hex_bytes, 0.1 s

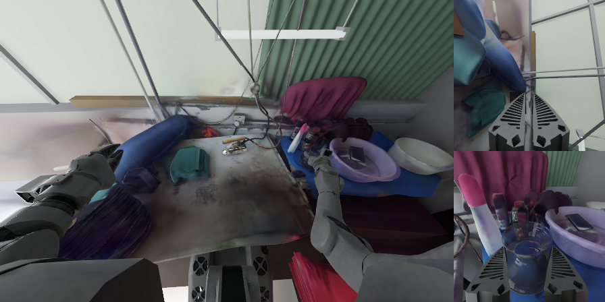R 611 672 566, 44 48 76, 87 -1 -50, 117. L -387 328 306, -24 30 92, 0 -95 31, 17. Base. Head 0 47. Camera 754, 0 74 67, 100 0 0

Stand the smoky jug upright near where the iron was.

8127FF81F804808800209800800800800800800DA7800800800800800
